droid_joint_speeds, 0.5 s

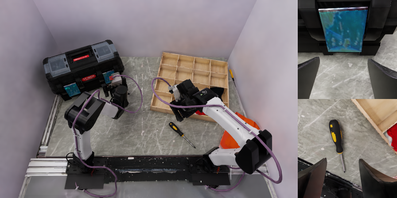R joints 32 74 64 -59 -1 -2, 215 -169 144, 29 21 -93, 56 -83 0, 55. L joints -30 112 44 57 -54 -6, 444 207 93, 90 42 -11, 42 -91 -3, 82. Camera -178 11 956, 52 -2 -86, -1 -100 1

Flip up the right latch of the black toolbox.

[0.00, -0.01, 0.00, -0.01, 0.01, 0.01, 0.37, 0.06, 0.03, 0.10, -0.05, 0.05, 0.02, 0.06]
